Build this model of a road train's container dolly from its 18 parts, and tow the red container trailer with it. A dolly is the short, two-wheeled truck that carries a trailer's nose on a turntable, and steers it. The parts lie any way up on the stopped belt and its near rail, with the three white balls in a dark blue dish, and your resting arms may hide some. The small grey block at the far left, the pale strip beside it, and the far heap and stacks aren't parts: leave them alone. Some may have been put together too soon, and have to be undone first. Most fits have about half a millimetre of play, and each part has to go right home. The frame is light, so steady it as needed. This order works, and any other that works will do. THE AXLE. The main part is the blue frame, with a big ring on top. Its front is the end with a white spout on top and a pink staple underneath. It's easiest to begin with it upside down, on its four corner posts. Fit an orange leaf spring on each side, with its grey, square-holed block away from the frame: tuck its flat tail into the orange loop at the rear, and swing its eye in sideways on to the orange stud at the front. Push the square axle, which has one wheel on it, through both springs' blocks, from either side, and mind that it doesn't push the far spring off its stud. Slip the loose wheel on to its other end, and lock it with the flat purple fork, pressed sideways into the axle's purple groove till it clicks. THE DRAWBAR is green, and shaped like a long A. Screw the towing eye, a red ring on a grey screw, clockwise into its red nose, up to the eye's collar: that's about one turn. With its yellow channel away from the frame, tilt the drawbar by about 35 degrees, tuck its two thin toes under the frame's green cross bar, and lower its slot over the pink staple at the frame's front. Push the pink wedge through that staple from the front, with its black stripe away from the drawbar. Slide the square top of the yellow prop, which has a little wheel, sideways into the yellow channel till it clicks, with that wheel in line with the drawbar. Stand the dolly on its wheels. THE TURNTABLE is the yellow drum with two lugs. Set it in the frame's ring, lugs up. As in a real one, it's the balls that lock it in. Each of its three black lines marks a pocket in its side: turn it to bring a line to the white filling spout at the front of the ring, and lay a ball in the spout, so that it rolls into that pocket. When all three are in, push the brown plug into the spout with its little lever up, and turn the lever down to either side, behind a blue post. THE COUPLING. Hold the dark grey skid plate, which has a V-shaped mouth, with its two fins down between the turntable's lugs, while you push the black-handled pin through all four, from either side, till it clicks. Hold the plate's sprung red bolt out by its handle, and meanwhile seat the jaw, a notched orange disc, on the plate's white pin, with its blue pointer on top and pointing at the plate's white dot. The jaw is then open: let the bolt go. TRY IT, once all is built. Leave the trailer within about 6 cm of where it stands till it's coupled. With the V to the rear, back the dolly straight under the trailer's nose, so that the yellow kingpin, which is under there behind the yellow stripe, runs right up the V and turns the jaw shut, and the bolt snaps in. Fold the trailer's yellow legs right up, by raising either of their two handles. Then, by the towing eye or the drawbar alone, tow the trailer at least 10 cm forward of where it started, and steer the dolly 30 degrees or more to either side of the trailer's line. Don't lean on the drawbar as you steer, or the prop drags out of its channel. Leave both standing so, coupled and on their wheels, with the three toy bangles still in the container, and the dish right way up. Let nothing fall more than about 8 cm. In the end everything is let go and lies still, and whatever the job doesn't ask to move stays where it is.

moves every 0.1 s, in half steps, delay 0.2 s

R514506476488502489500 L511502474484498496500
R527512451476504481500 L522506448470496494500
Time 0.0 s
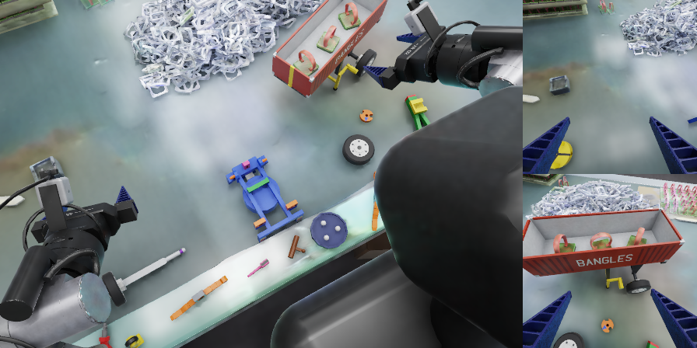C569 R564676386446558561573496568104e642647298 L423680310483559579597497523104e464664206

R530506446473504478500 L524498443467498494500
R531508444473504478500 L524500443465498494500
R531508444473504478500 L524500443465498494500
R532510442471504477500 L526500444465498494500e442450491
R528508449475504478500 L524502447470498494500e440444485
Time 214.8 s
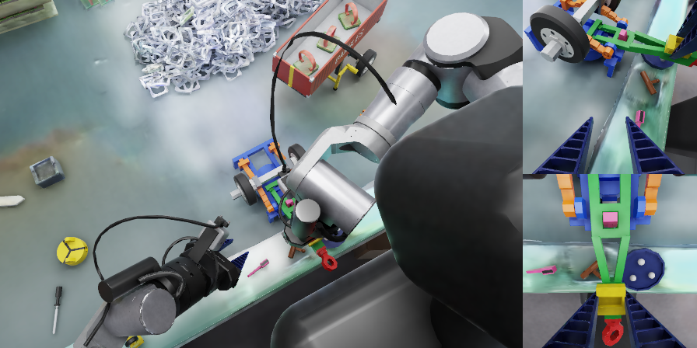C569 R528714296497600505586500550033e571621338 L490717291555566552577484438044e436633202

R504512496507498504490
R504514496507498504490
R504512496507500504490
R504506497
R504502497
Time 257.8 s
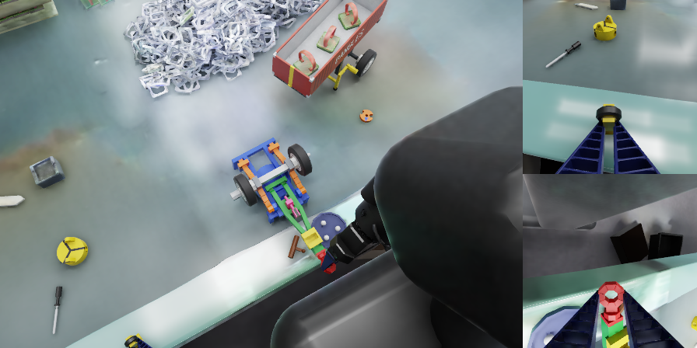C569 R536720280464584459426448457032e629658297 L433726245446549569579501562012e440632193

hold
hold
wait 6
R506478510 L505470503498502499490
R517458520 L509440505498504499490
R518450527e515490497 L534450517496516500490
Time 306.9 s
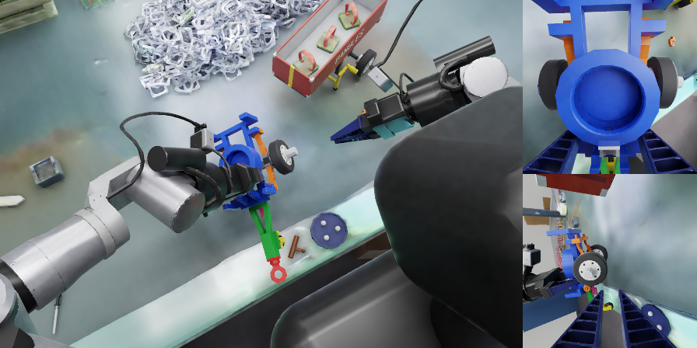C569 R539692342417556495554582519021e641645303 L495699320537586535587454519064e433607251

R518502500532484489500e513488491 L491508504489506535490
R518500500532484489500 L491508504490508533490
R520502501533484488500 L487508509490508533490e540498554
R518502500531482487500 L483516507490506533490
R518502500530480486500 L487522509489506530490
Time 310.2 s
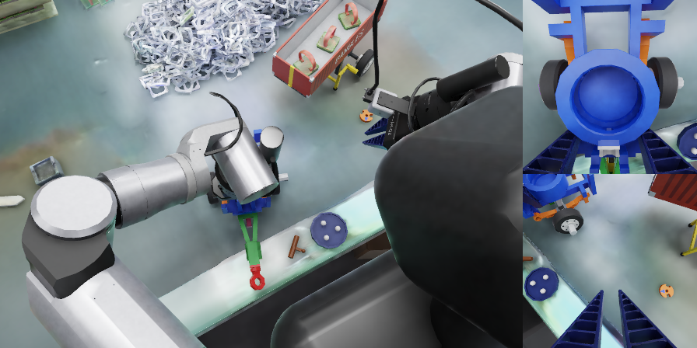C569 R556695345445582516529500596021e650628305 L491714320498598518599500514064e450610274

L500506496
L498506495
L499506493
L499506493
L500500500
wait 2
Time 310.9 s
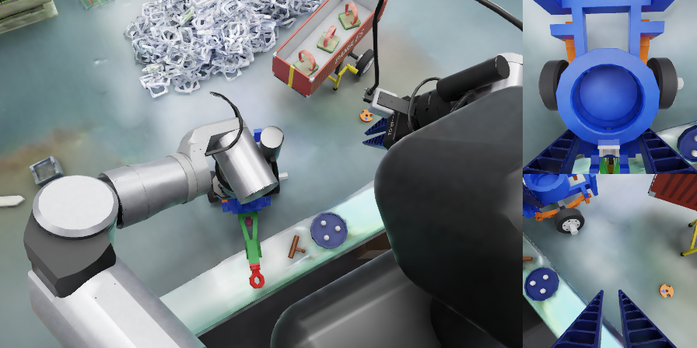C569 R556695345445582516529500596021e650628305 L491714320498598518599500514064e450610274

hold
L499502497500500500514
L501502498500500500512
L501500498500500500510
hold
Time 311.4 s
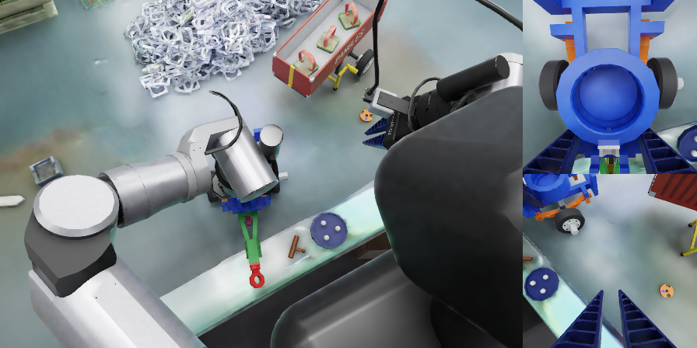C569 R556695345445582516529500596021e650628305 L491714321498598518599500514075e450610274

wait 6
L499484497
L498466495
L502456496
L504454496
L470448485504502500500
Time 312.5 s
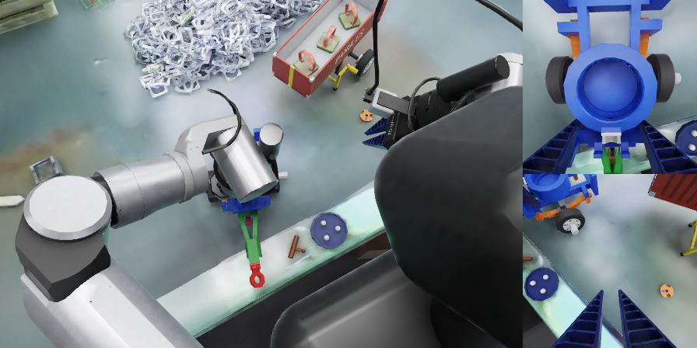C569 R556695345445582516529500596021e650628305 L491709319498598518599500514075e447606271

L435444478509504500500
L426462474509504500500
L437480475507502499500e454492432
L441488475504502500500e462500438
L441492475
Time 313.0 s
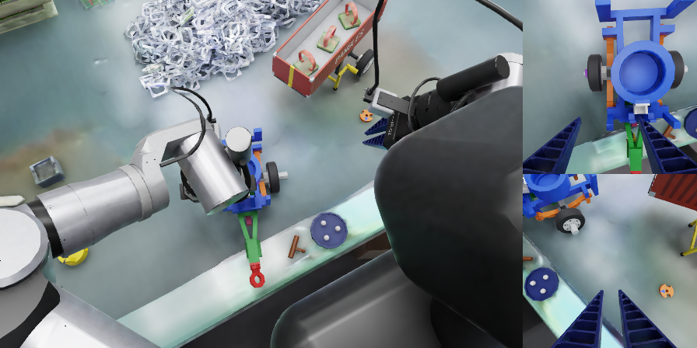C569 R556695345445582516529500596021e650628305 L477698314498597523599499512075e438598259

L438492476504502500500
L438494476
L439498474504500500500
L437500475
L436500472504500500500
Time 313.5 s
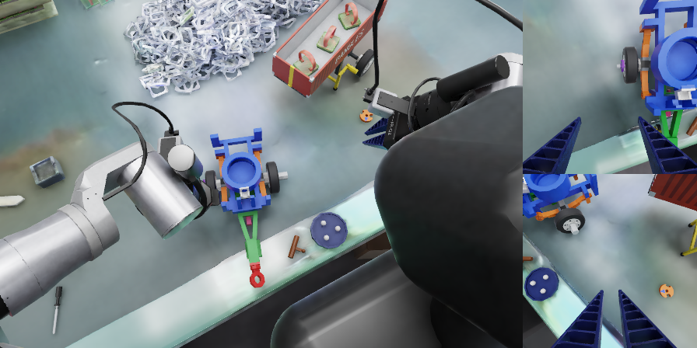C569 R556695345445582516529500596021e650628305 L460696308498596527599499511075e431596243

L436500476
L433502473504500500500
L434502476e494500445
L432502475503500499500
L432498479504500500500
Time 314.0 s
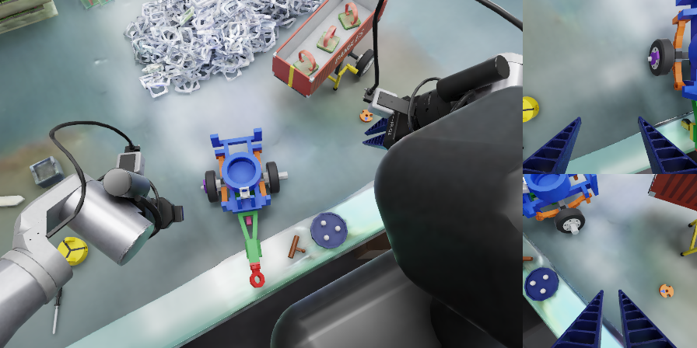C569 R556695345445582516529500596021e650628305 L444696301498595530600499509075e428594229

L430498478
L432502475504498500500
L429502475506498501500
L430504474
L431506476504500502500
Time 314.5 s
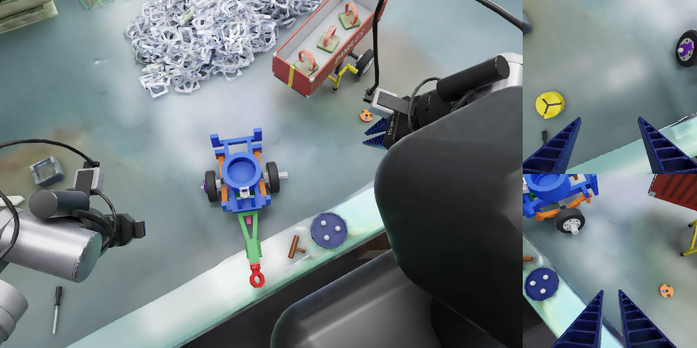C569 R556695345445582516529500596021e650628305 L427696295498594534600499508075e428593219

L429508475
L429508473504498500500
L429510475
L428512475504498502500
L436510481505498503500
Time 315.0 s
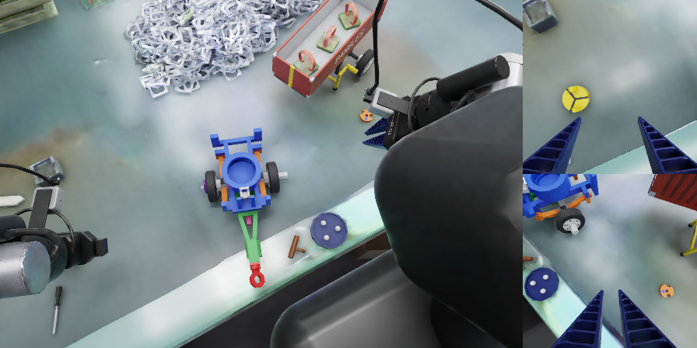C569 R556695345445582516529500596021e650628305 L410698288499593537600499506075e428593214

L457508487
L469514491503500499500
L475520496504502500500
L471520492
L479516494
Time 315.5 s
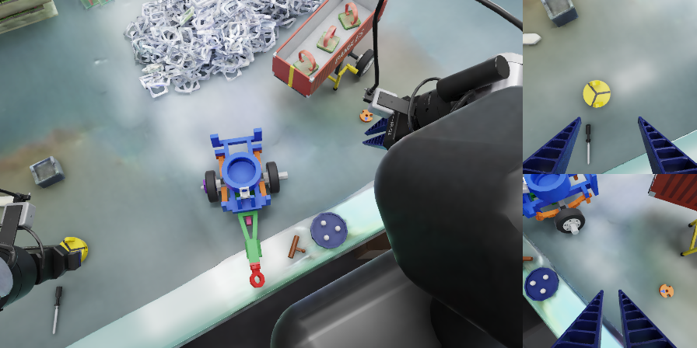C569 R556695345445582516529500596021e650628305 L400702285498592540600500505075e428595214

L482512495502498501500
L486510497
L489508499503500499500
L488508501e500516496
L487508498
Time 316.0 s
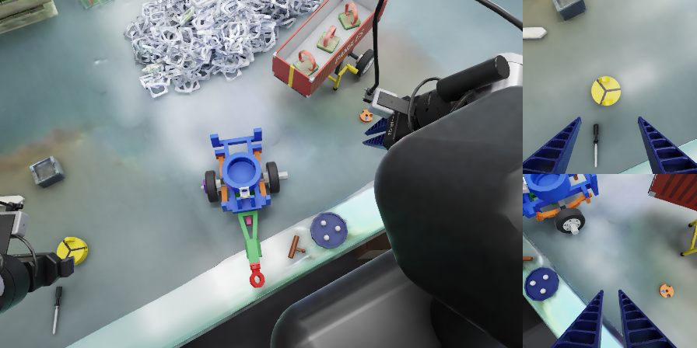C569 R556695345445582516529500596021e650628305 L396705283498591541600500505075e428598214

L489508499502500501500
L491506500
L495502502
hold
hold
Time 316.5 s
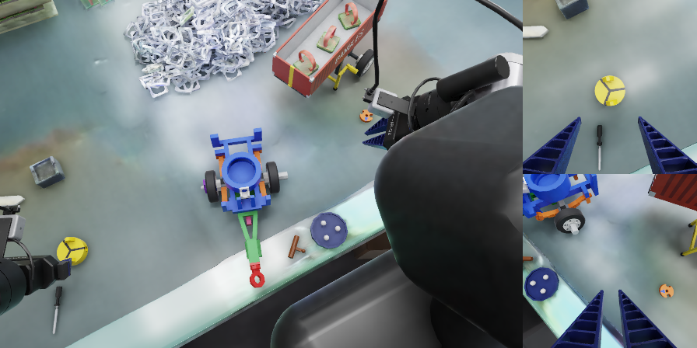C569 R556695345445582516529500596021e650628305 L394707282498591542600500505075e427601215

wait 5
L501502503497486496510
L500504504494472490510
L503506508494470490505
L499506506493468492500
L502504505491468491500
L503504508491468491500
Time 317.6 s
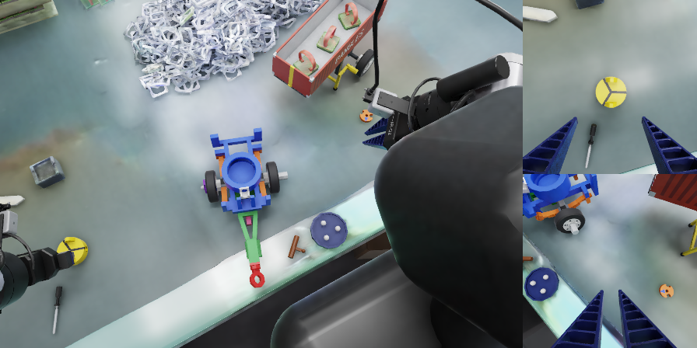C569 R556695345445582516529500596021e650628305 L394708284495593537595493529084e427601218

L499504506492468494500
L500506504492468494500
L500504504492468494500
L499504506494468495500
L499504506494468495500
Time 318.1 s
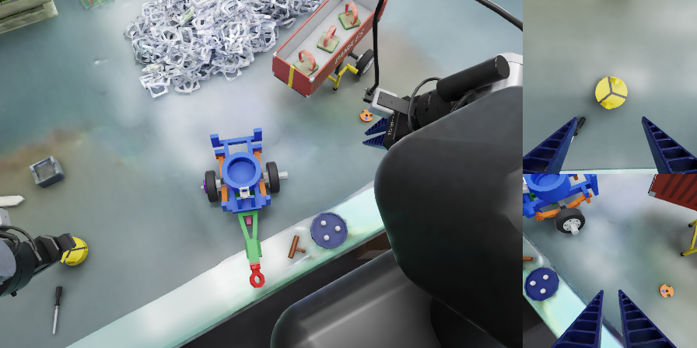C569 R556695345445582516529500596021e650628305 L395709285492596528581490558084e427601223

L500506504492468494500
L499504506493468496500
L497504505495466497500
L499504506495468497500
L497504505492468498500
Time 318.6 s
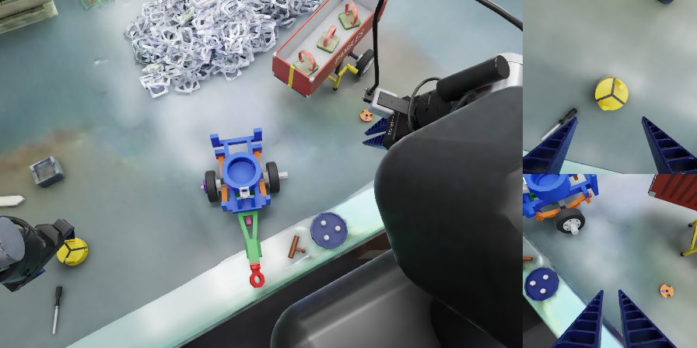C569 R556695345445582516529500596021e650628305 L395711287490597520557489581084e427603229

L499504506494466499500e503516517
L497504505494466499500e502516514
L503508504495466497500
L499506506496466500500
L497504505495466502500
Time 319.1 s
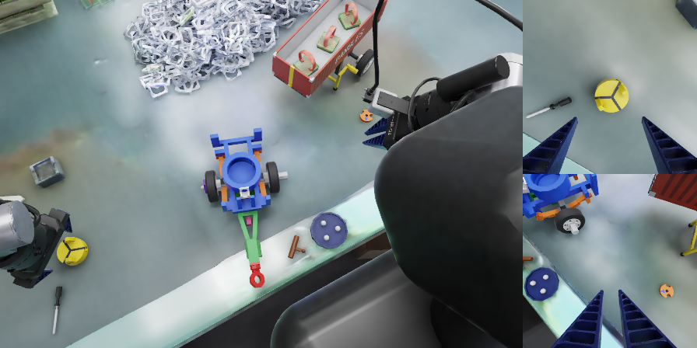C569 R556695345445582516529500596021e650628305 L395712288487599511528493596084e428605234

L497504505495466502500
L497504505495466502500
L497502505496468503500
L497502505496468503500
L498504504496466503500
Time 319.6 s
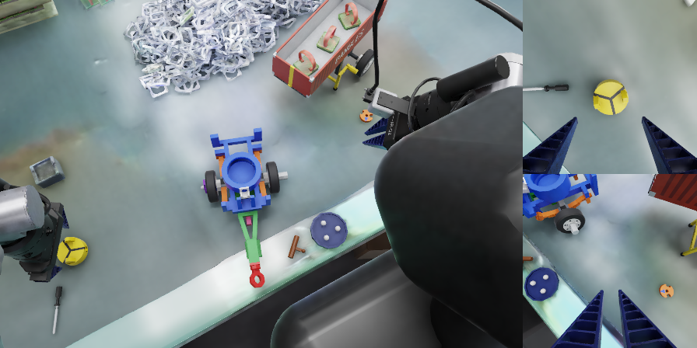C569 R556695345445582516529500596021e650628305 L395713290484599502496497600084e429607240

L498502504496480503500
hold
hold
hold
hold
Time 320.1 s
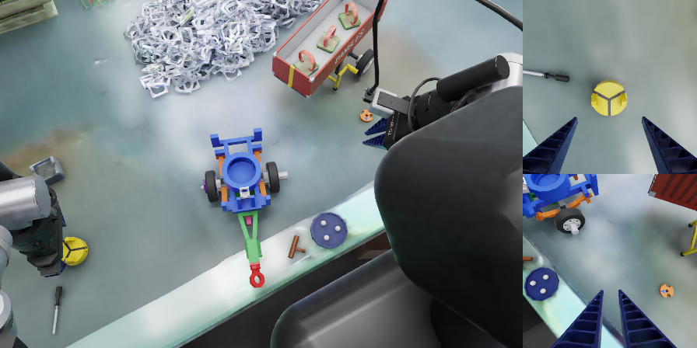C569 R556695345445582516529500596021e650628305 L395714291483599497481499598084e430609244

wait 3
L498518499
L496532498
L498532495
L497526496
L498524499
L500520500
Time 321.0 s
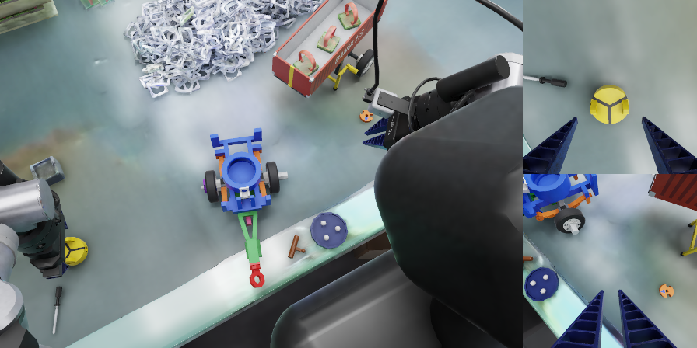C569 R556695345445582516529500596021e650628305 L394719290482598497481499598084e431612246

L498516499
L500514500
L500514500
L500514500
L500516500
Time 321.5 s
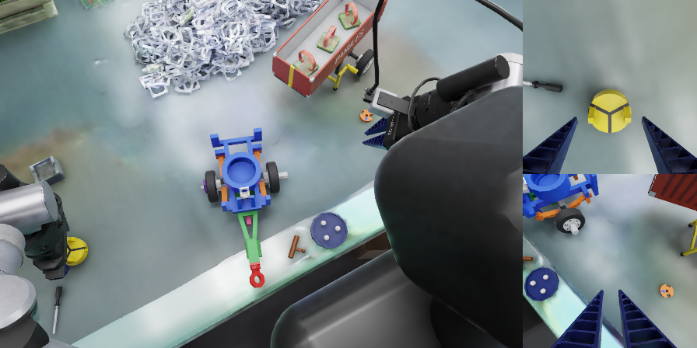C569 R556695345445582516529500596021e650628305 L393723290482598497481500598084e432615247

L501510498
L503506499
L502502501
hold
hold
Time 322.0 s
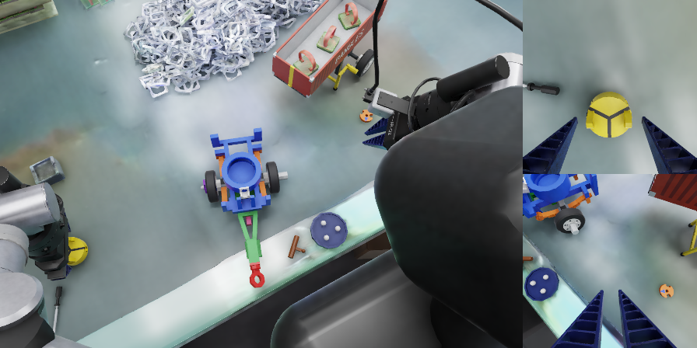C569 R556695345445582516529500596021e650628305 L393725290483598497481499598084e433617248

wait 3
L500500500500500500460
L500500500500500500460
L500500500500500500460
L500500500500500500460
L500500500500500500460
L500500500500500500460
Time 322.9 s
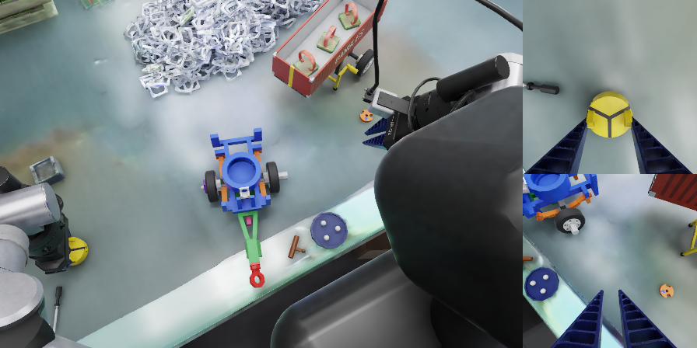C569 R556695345445582516529500596021e650628305 L393725290483598497481499598054e432616247

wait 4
L500468500
L502438501
L509408509500498500490
L525398513500496500490
L538398522500494500490
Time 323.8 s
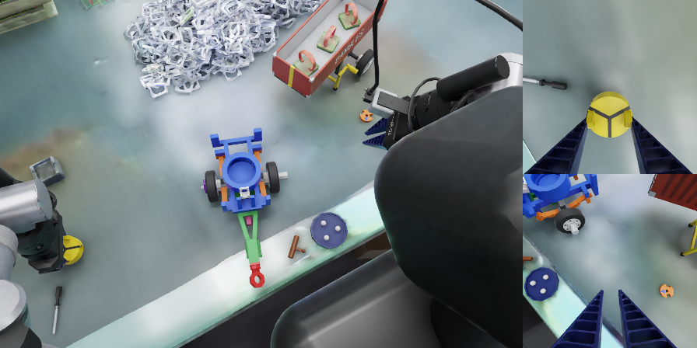C569 R556695345445582516529500596021e650628305 L394714290483599496479500598054e431609245

L553402524500494500490
L560428528500494500490e499466488
L558452527500494500490e500482496
L562466527501494498490
L538476517
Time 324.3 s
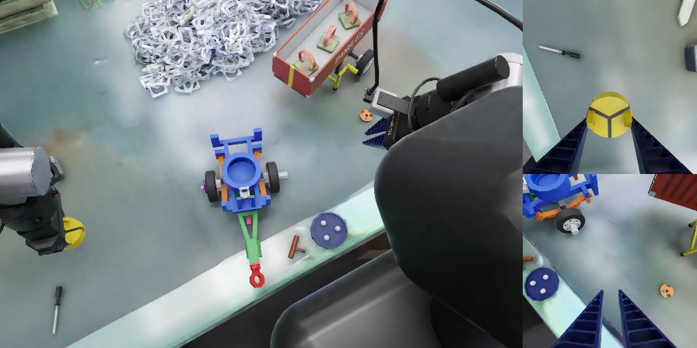C569 R556695345445582516529500596021e650628305 L407694295484599494471501596054e430597241

L539480520502498501490
L552480522499494502490
L567478532499496502490
L543484522
L542490519502498501490
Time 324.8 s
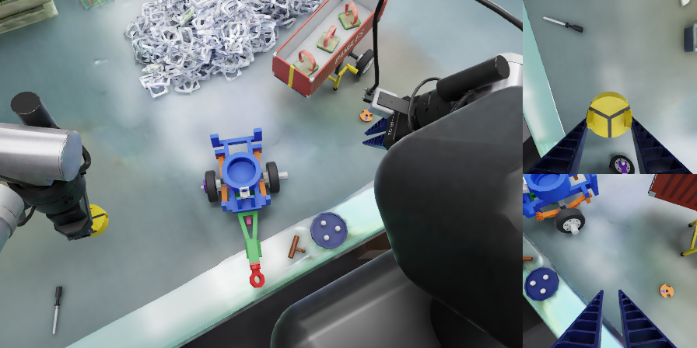C569 R556695345445582516529500596021e650628305 L420689301484598493465501594054e431595244

L554494523500494500490
L570494531500496500490
L544494520
L544496520500498500490e506512519
L555498524500494500490e511514528
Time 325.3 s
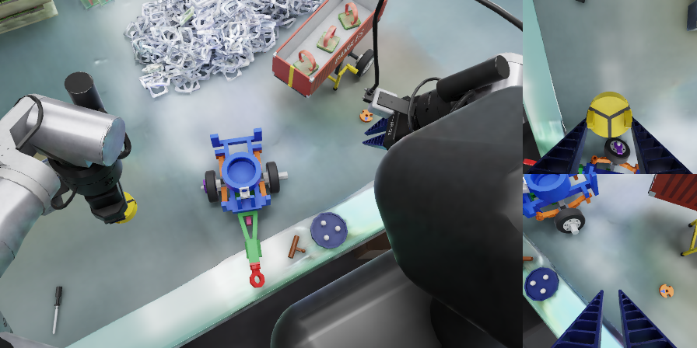C569 R556695345445582516529500596021e650628305 L433688306484599493461501592054e434594251

L572500530501494498490
L541498516
L544496520500498500490
L555498524499494502490
L570496531502494501490
